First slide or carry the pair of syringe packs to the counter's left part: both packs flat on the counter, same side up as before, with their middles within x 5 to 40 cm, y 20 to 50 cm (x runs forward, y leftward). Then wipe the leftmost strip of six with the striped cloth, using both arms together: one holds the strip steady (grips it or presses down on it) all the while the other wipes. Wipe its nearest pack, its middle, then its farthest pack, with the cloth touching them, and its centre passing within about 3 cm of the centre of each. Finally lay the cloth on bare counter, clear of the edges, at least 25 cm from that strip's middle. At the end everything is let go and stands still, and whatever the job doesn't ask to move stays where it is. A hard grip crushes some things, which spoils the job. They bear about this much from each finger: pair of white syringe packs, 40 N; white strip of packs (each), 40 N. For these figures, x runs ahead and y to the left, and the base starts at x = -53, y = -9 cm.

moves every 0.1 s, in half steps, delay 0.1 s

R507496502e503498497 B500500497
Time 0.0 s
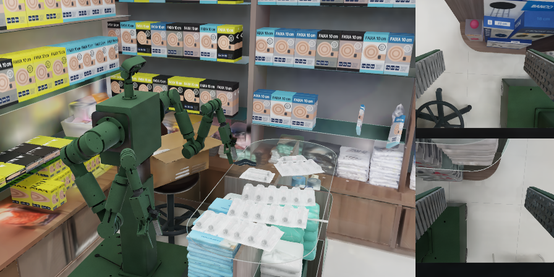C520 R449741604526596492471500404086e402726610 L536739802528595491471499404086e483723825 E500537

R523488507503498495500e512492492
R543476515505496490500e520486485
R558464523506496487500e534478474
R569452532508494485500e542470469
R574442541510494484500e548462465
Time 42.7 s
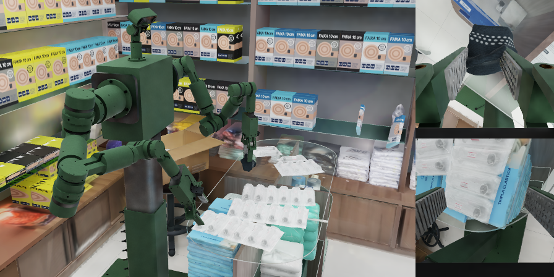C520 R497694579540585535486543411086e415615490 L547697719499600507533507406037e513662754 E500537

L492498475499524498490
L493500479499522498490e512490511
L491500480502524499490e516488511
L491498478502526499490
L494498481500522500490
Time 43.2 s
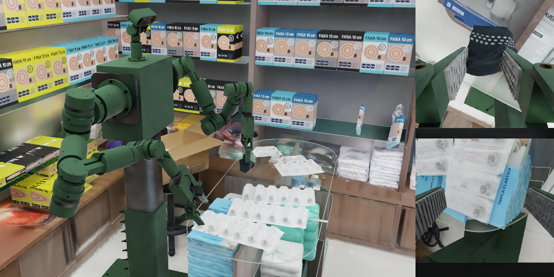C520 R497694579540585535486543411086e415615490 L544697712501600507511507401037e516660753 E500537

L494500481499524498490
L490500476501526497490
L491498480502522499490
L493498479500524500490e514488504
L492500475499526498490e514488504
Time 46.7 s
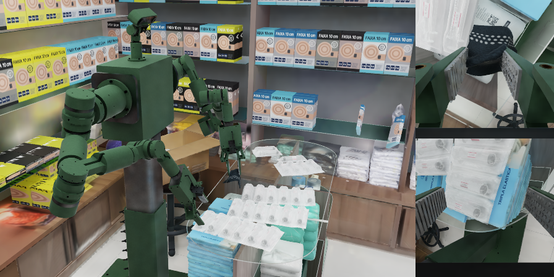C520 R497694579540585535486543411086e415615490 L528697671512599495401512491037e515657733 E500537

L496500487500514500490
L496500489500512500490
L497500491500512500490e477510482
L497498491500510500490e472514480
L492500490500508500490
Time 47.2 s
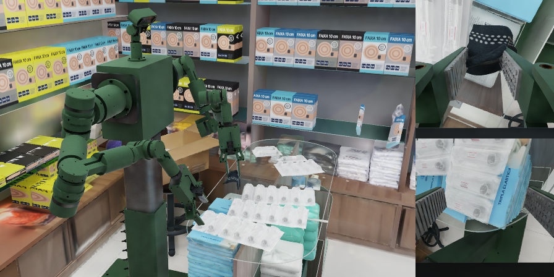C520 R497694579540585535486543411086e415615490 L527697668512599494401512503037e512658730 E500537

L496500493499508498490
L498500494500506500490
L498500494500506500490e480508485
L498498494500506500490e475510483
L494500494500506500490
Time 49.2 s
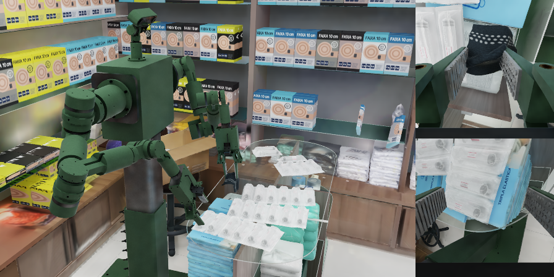C520 R497694579540585535486543411086e415615490 L525697664512599492403513519037e503661724 E500537

hold
hold
hold
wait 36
R506500500501500502500e507502502
R522502501503506503500e519506506
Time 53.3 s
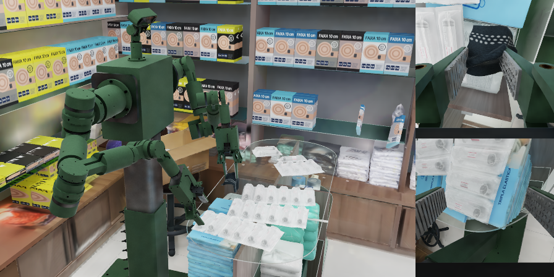C520 R497694579540585535486543411086e417616491 L525697664512599492403513519037e503661724 E500537

R543502503505514503500e531512511
R563500504506518504500e546520518
R578498512511524507500e557526525
R590498523515530508500e564530533
R595496532518532511500e570536544
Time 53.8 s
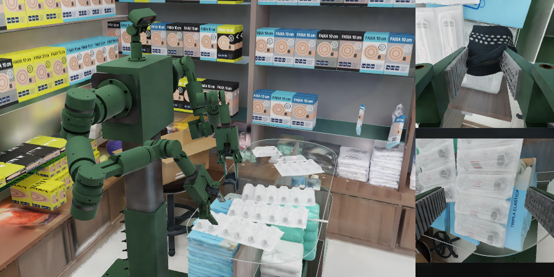C520 R516694582543584534465550421086e428621498 L525697664512599492403513519037e503661724 E500537

R595492544523536513500e573542554
R594492559529540518500e572544564
R585496571533540523500e571546573
R572498583537542528500e563548582
R557504595540542531500e557548589
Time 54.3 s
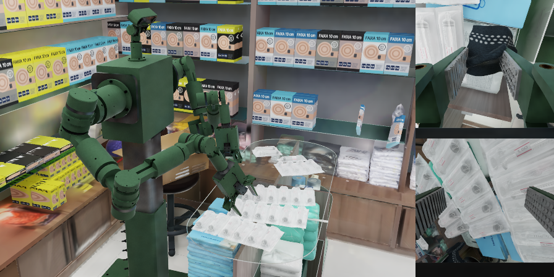C520 R540693598540582541429556458086e447633515 L525697664512599492403513519037e503661724 E500537

R541508602539538535500e547544592
R523514606539536542500e542540595
R505516610540532544500e532536595
R490518609535528543500e523532589
R482518605531524542500e517524583
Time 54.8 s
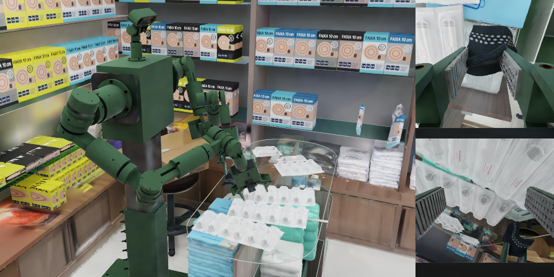C520 R545697626526577559404529504086e457643539 L525697664512599492403513519037e503661724 E500537

R475516595526518540500e512518574
R473512578520514534500e507514559
R477508558515510525500e501510542
R485504532509506514500e499508523
R494502513e498504507
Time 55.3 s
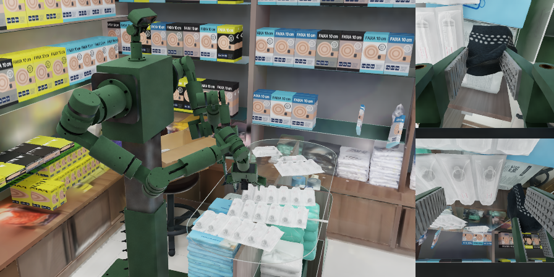C520 R540700645514571569402500519086e460647554 L525697664512599492403513519037e503661724 E500537

hold
hold
hold
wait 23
R500498500500500500495 L498500501500502500505
R500498500500500500495
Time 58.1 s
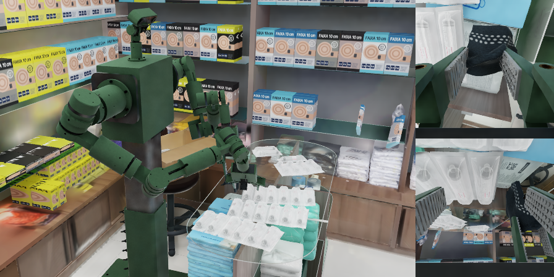C520 R539700645513571569402500519085e460648554 L525697664512599492403513520037e503661724 E500537

R500500500500500500490
R502500499500500500490
R502500499500500500490
R500500500500500500490
R500500500500500500490
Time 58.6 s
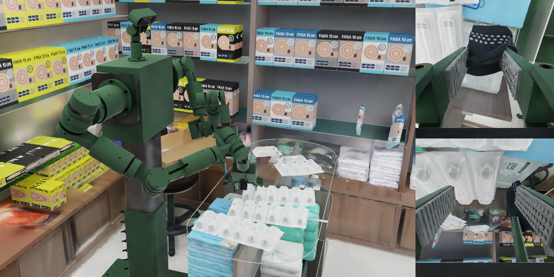C520 R539700645513571569402500519064e460648554 L525697664512599492403513520037e503661724 E500537

R500500500500500500490
R500498500500500500490
R500498500500500500490
R500500500500500500490
hold
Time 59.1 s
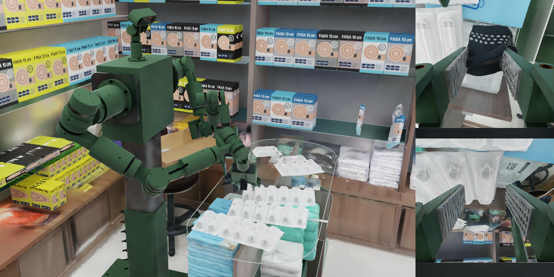C520 R539700645513571569402500519045e460648555 L525697664512599492403513520037e503661724 E500537

hold
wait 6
R502520512e501500510
R504562530500498500500e504502530
R502570531e503502535
R498532513e501500516
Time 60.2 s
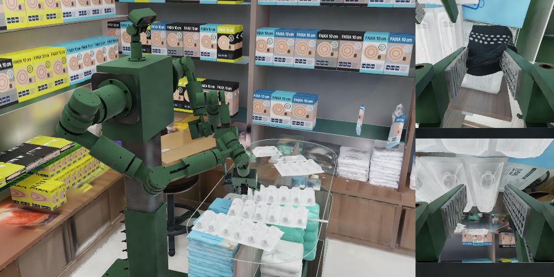C520 R540710650513571570402500518044e460648558 L525697664512599492403513520037e503661724 E500537

R499506503
hold
hold
hold
R500500500500500500495
R500500500500500500495
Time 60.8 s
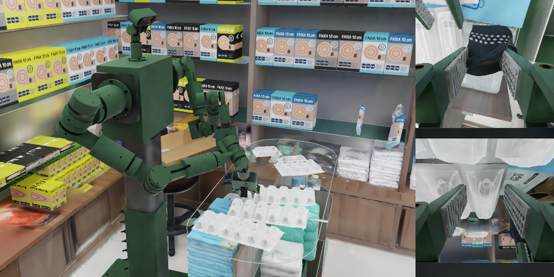C520 R540711650513571570402500518043e460648560 L525697664512599492403513520037e503661724 E500537

R500500500500500500492
R500500500500500500492
R500500500500500500492
R500500500500500500492
R500498500500500500492
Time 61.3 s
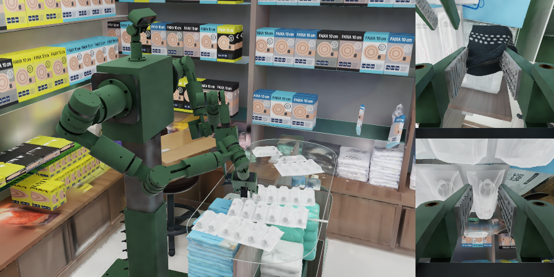C520 R540711650513571570402500518027e460648560 L525697664512599492403513520037e503661724 E500537

R500498500500500500492
R500500500500500500492
R500500500500500500495
R500498500500500500495
R500498500500500500506
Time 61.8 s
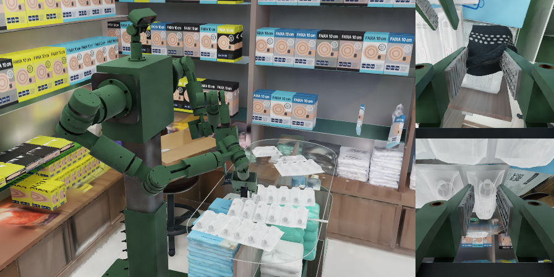C520 R540711650513571570402500518026e460648560 L525697664512599492403513520037e504661724 E500537

hold
hold
hold
L512504498
L522510495
L524510496
